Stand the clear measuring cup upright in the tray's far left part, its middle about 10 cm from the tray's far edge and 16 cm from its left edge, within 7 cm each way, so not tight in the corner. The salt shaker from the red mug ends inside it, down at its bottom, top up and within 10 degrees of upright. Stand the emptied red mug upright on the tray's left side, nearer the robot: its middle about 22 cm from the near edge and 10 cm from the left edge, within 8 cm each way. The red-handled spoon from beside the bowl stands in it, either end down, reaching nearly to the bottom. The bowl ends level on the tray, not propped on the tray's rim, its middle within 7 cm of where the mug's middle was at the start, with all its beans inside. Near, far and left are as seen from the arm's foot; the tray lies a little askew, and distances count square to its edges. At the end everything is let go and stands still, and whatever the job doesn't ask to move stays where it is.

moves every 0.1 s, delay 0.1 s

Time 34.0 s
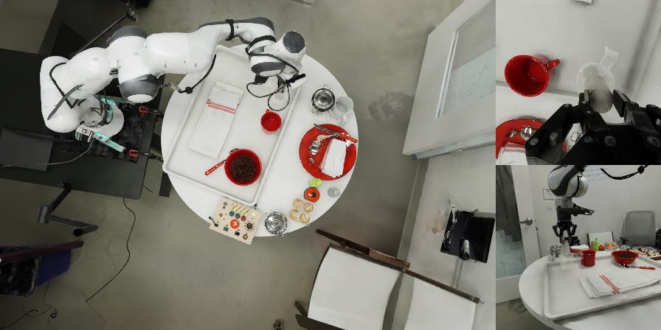C584 R534798368499600501523500597036e417708348

R501497500
R499498499
R498499499
R498500499
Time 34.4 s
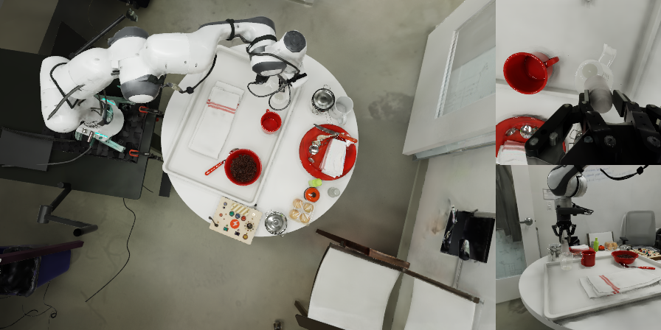C584 R535798368500600501523500597036e418709349

R498500499
R498500499
R498500499
R498500499
R498500499
R498500499
R498500499
R498500499
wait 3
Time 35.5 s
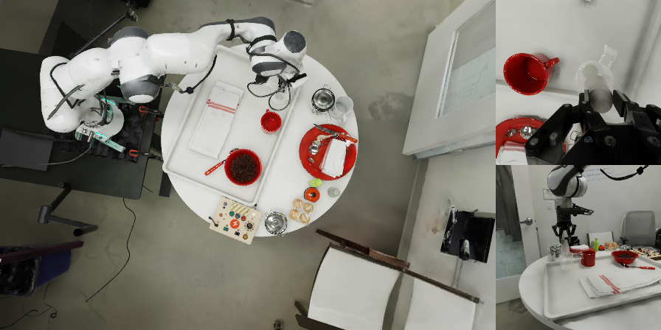C584 R534798368499600501523500597036e418709349

R499498500
R499498500
R499510501
R499523501
R500537502
R502544502
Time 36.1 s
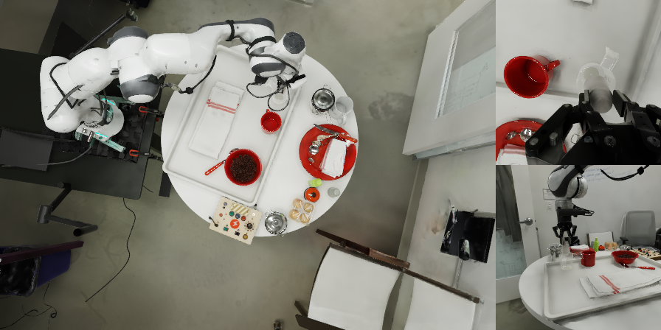C584 R533800368498600500523500597036e418709349

R504541502
R506538503
R507532503
R508527503
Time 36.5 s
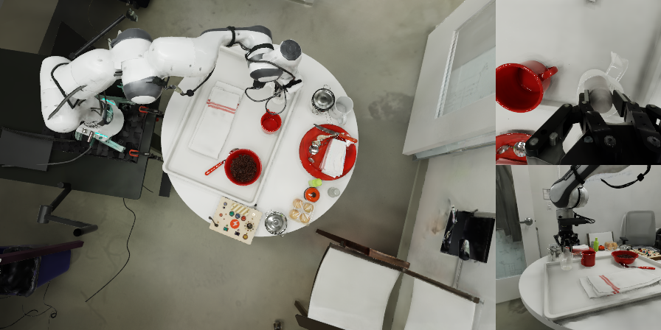C584 R532810368497600500523500597036e419711349

R508523503
R508520503
R508518503
R508516503
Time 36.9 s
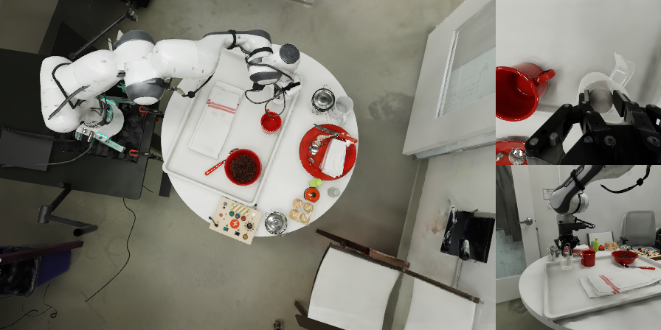C584 R531816368497600501523500597036e420714349

R508516503
R508516503
R508514503
R508511503
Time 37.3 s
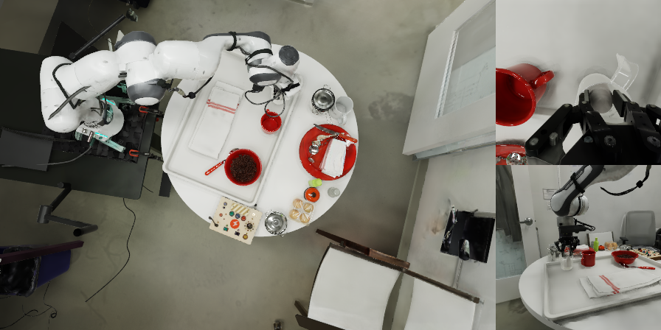C584 R531819368497600501523500597036e420715349

R509509503
R509508503
R509508503
R509508503
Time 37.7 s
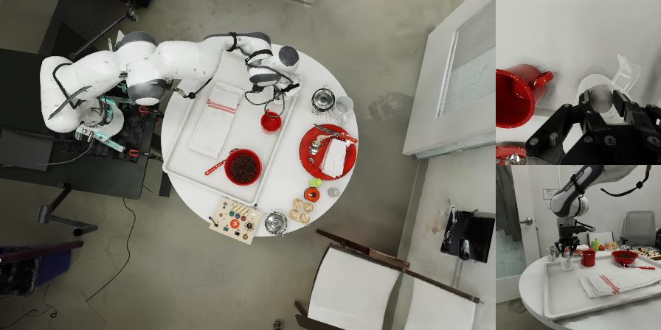C584 R531820368498600501523500597036e420715349

R508507503
R507505502
R506502501
R504501500499500499514
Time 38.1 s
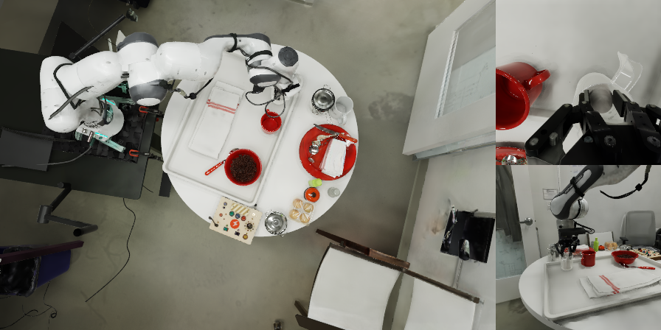C584 R532822368499600501523500597036e421717349

R502500500499501499508
R500500500499501500508
hold
hold
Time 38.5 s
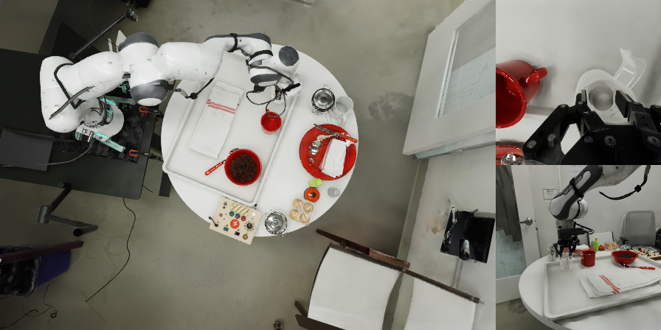C584 R534822369500600501524500597043e421718349

R499500497
R498500497
R498500497
R498500498
R498500499
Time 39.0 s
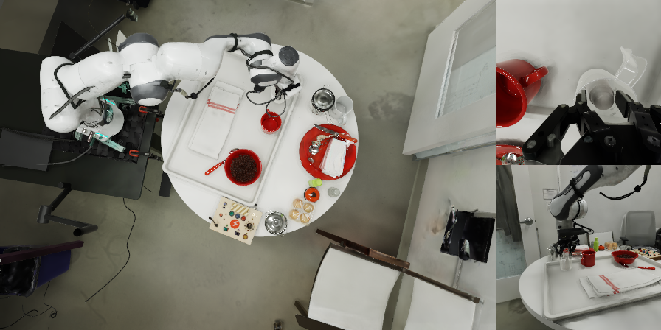C584 R534822369500600500524500597043e421718349

R498500500
R498500500
R498500500
R498499500
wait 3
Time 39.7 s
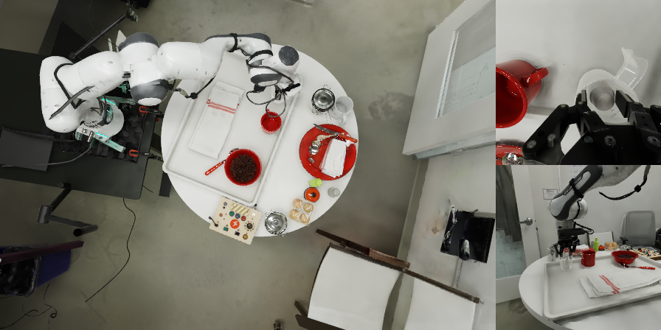C584 R533822368500600500524500597043e421718350

hold
R500483500
R500466500
R497451491502500499500
R494441483
R487455469505499500500
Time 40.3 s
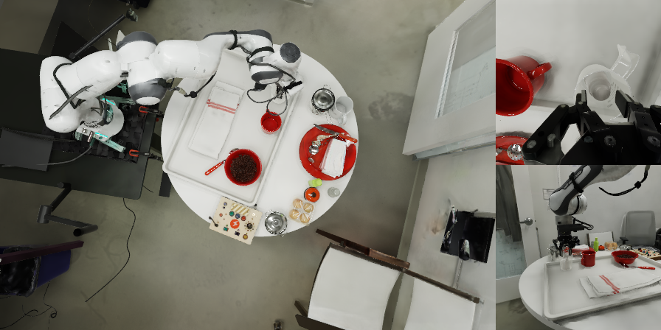C584 R535817368500600500524500597043e420716350

R480473459506499500500
R476490457508498501500
R476499458509498500500
R477501461510497499500
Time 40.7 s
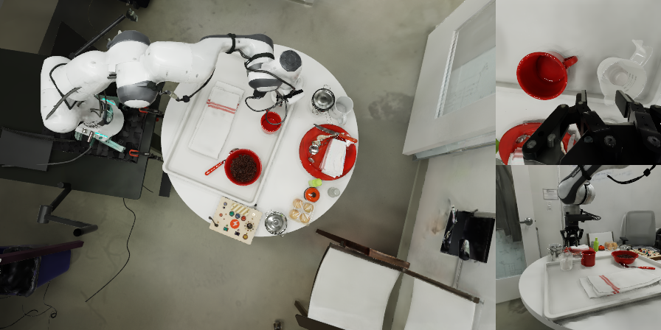C584 R533806355501600501526499597043e417706343

R479499467510497498500
R479497467510497497500
R480496468510497496500
R481496470510498496500
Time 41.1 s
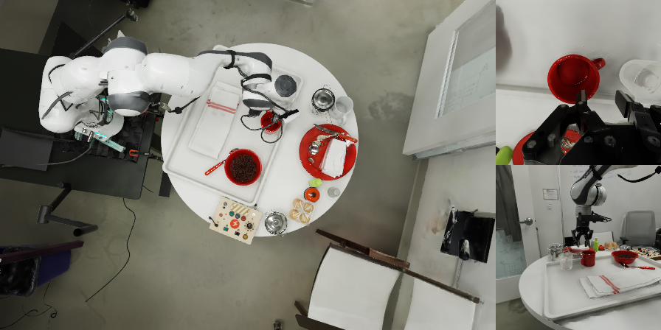C584 R528807341501600507526493596043e415701336

R484495480508498497500
R486495485507498497500
R489495490506497496500
R491496492506497496500
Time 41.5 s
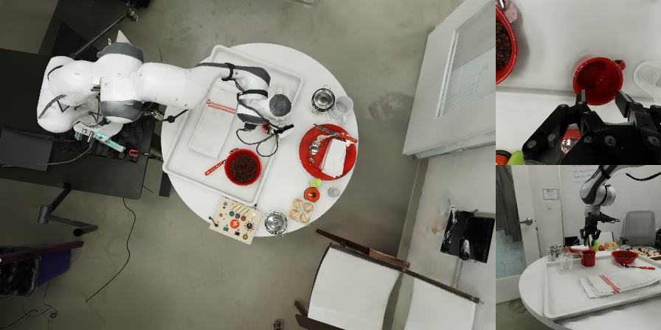C584 R525807331501599512526488596043e413698330

R491496492506498496500
R492496493506498496500
R493495494506498496500
R494495496505498496500
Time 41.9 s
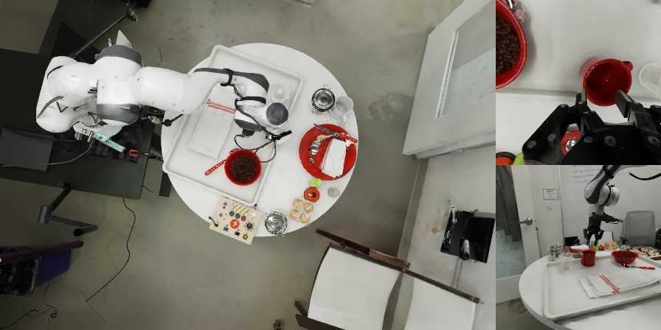C584 R523807327502599514525486596043e411696328

R495495497505498496500
R495495498505498496500
R495495499504498497500
R496495501504498497500
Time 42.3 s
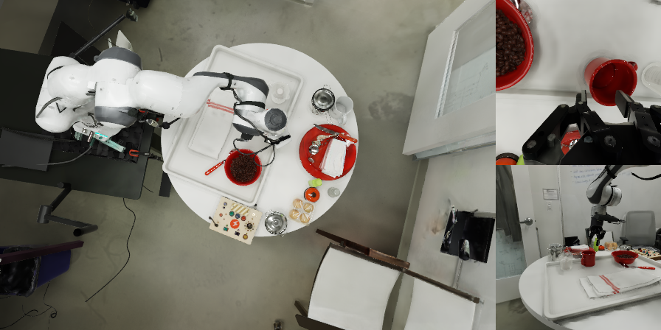C584 R522807324502599516525484596043e411696326

R497495503504498497500
R497495505504498497500
R497495505504498497500
R497495505504498497500
R497495505504498497500
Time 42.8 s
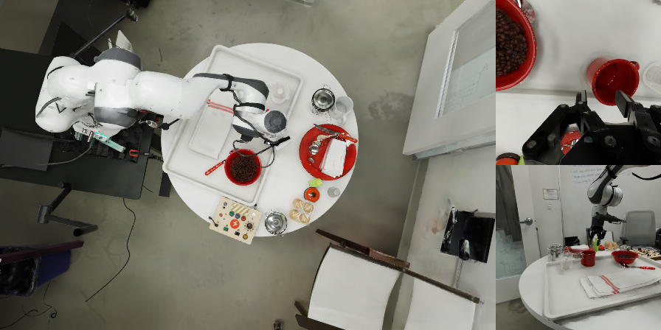C584 R522807323502599516525484595043e411696326

R497496504503499497500
R497497502
R498499501
hold
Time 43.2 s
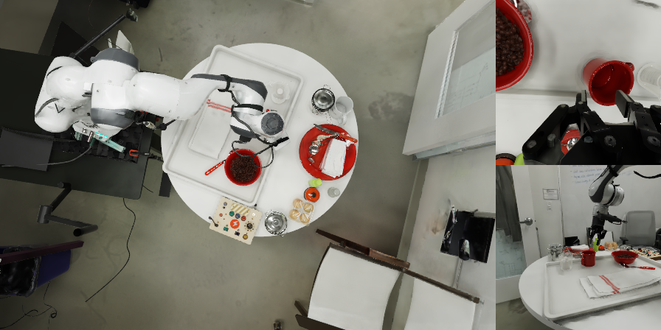C584 R521806324504598520523480595043e409694325

hold
hold
hold
hold
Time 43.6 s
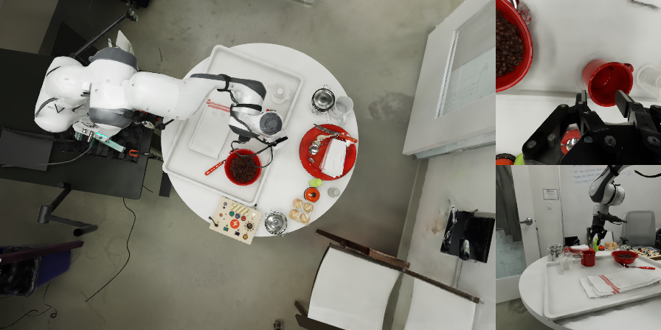C584 R521806325505598520523480595043e409693325

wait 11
R502512500
R502523500
R502524501
R502527501
R502525501
R503522502
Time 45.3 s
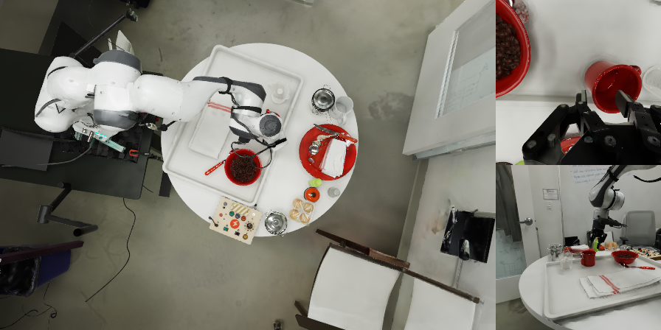C584 R521813324504598520524480595043e411696324

R503519502
R503516502
R503513502
R503511502
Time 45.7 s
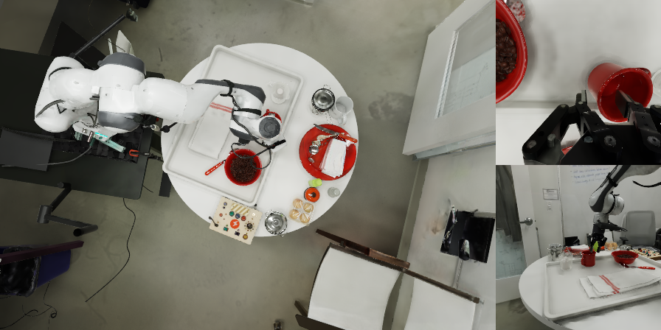C584 R520818324504598520524480595043e412699324

R503511502
R503511502
R503509502
R503506503
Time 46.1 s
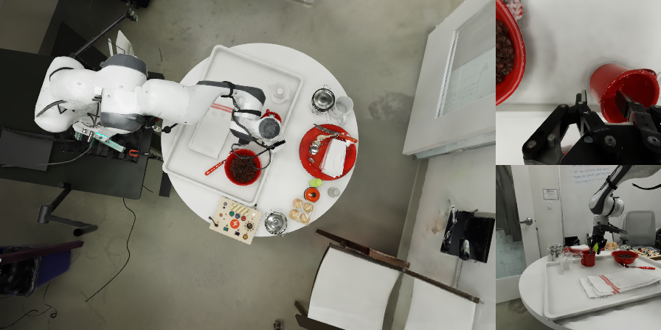C584 R520820324504598520524480595043e413700324

R503504503
R503503503
R503502502
R503503502
R502503502499499500460
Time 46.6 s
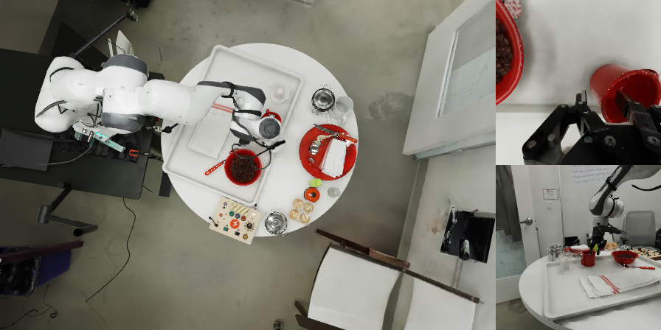C584 R521822325505598520524480595043e413701324

R501503501499499500460
R501502500499500500461
R500501498499500500471
R500500497499500500480
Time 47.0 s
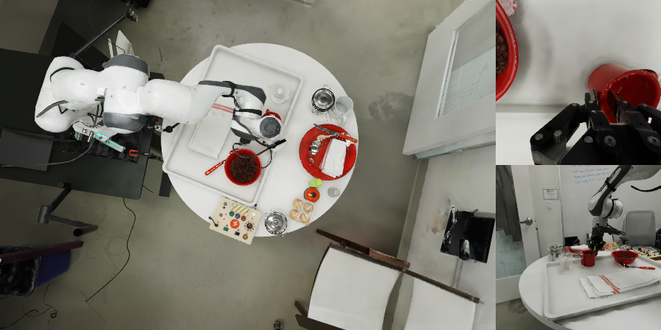C584 R521822326505598520523480595016e414702324

R499499498500500500490
R499499499500500500494
R499499500500500500494
R499499500500500500494
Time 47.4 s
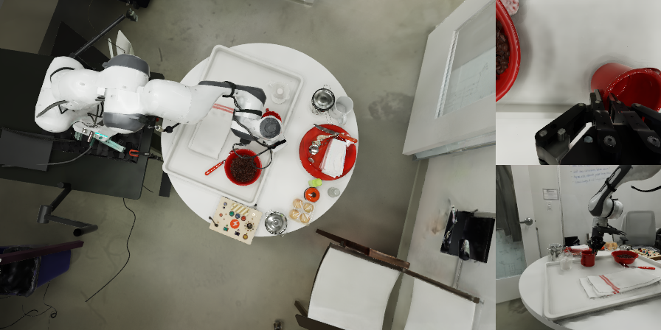C584 R521823325505598519523480595006e414701324

R488486505
R478474510500499500494
R465467515
R454464519500498500494
R448464521
R442472522
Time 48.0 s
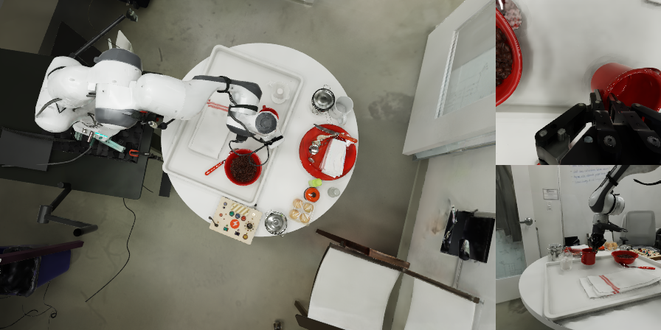C584 R517817328505598519522481596006e410695326

R438479523501498501494
R437485522
R440489527
R443490531500498500494
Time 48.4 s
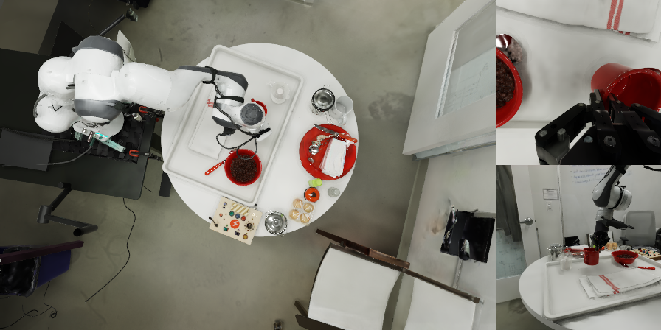C584 R506813333504598519520481596006e403685328

R447490533
R460490540
R473490545500499499494
R483490547
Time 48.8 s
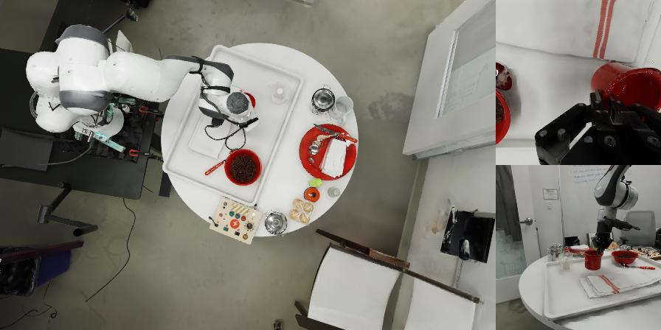C584 R493812344503598519517481597006e397678332

R495492548501500500494
R503494546
R510495544
R517498544
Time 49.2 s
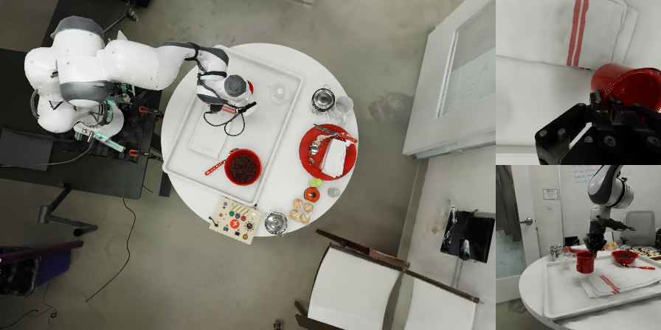C584 R492811358503598520515480597006e396678336

R521503545500501500494
R521507543
R516507530
R513513522
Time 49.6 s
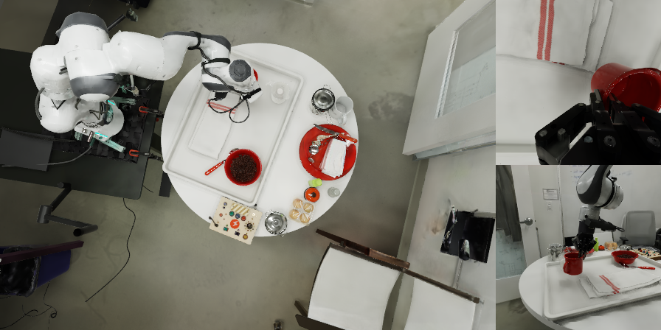C584 R498811371504598521514479597006e399680341

R511516516
R510518513
R509517513
R509515512
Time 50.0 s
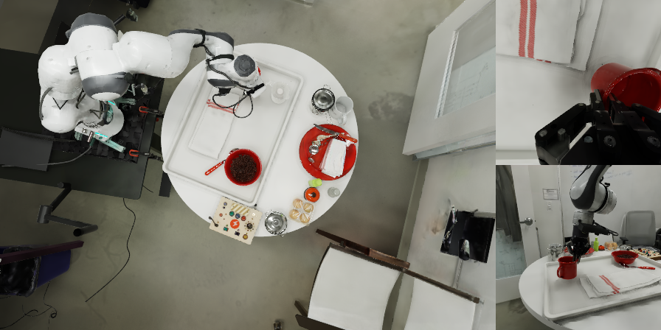C584 R500816377503598521514479597006e403685343

R508511510
R508509508
R507507506
R505507504
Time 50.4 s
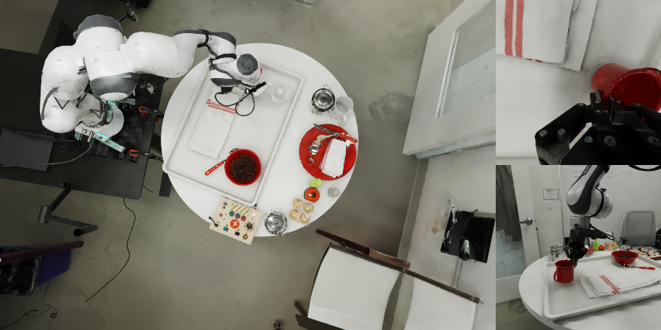C584 R502819379503598521514479597006e406688344

R504508502
R503506501
R502504500
R502502500
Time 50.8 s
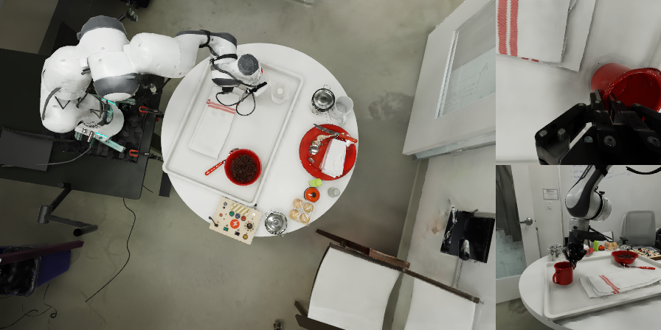C584 R503822380503598521514479597006e407690344

R502501500
hold
hold
R501500500499501500524
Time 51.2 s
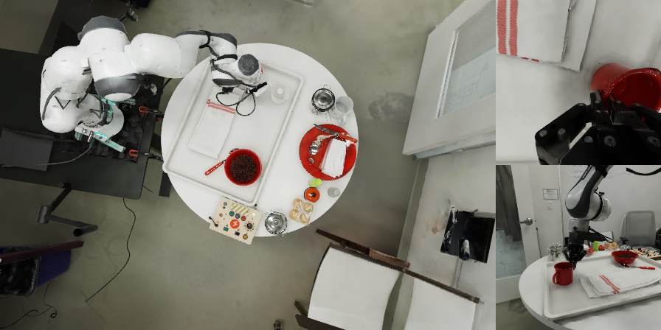C584 R503822380503598521514479597006e408690344

R501501501499500500524
R500501500500500500522
R499502500500500501512
R499502500
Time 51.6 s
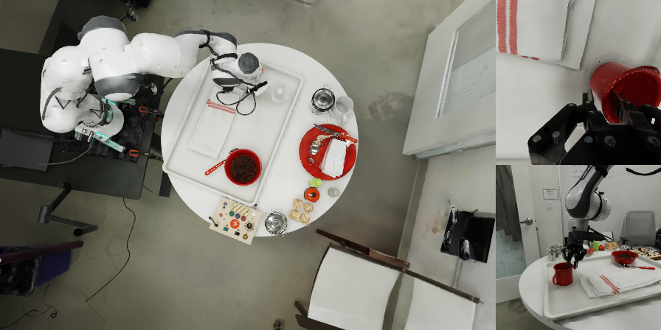C584 R503822380504598520515480597029e408690344

hold
hold
hold
hold
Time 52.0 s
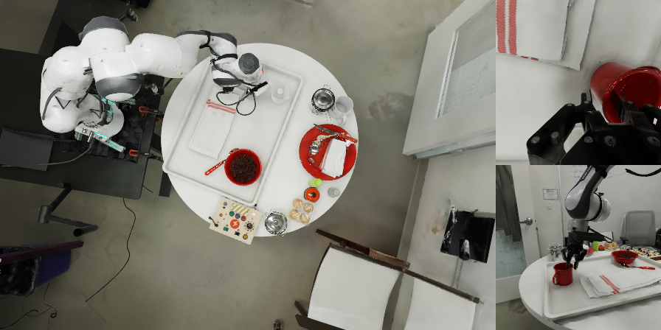C584 R503822380503598520515480597030e408691344

hold
hold
R498499500
R498499500
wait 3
R499481500
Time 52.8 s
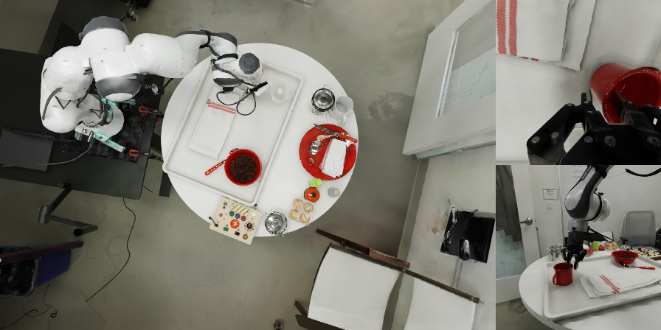C584 R503822380503598520515480597030e408690344

R499463500
R496450485501501499500
R492443470502503499500
R486457457503504499500
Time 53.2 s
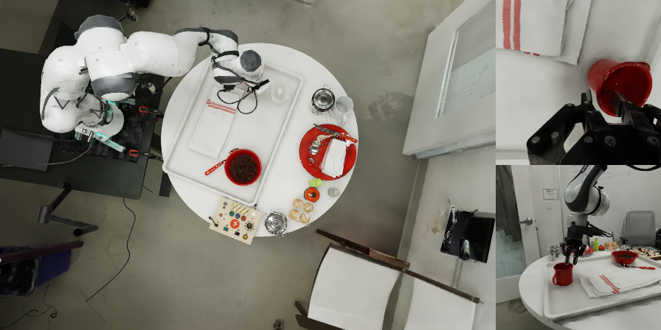C584 R505815379503598520515480597030e406688343

R480475451505504499500
R477490452506504499500
R479497468505502499500
R481498470505502498500
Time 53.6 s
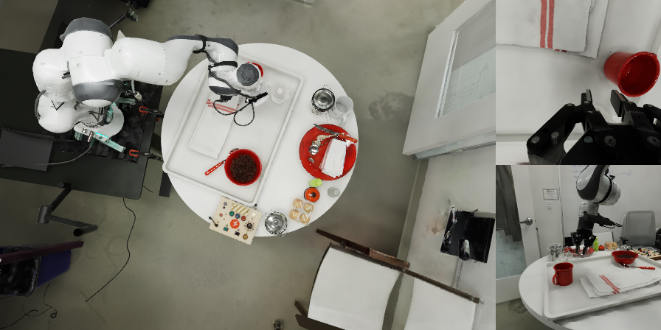C584 R503807364504597522520477595030e400681337

R483497469505502496500
R484496463506503495500
R487496470504503495500
R487495467504503496500
